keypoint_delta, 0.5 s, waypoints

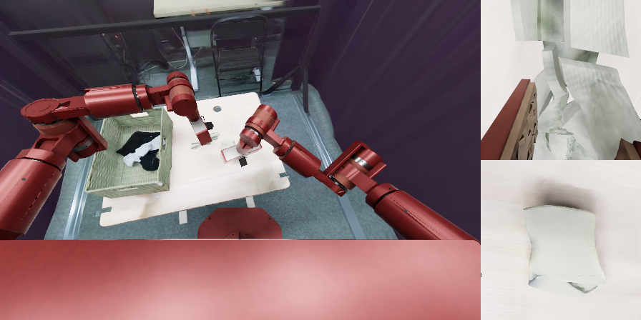R -13 627 324, -14 94 30, -92 -1 -40, 69. L -152 587 382, 4 100 3, 47 0 -88, 21. Base. Head 0 64. Camera 701, 0 90 44, 100 0 0

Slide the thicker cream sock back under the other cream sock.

R553477442472490524486487516 L500500500490500519510500481 B500500500
